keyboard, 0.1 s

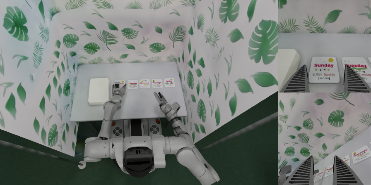R 155 1186 616, -46 0 89, 63 70 33, 56. L -167 1290 758, -3 60 80, 100 -1 4, 100. Camera 1351, 0 88 47, 100 -1 0

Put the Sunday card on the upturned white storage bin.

L> s1 z2
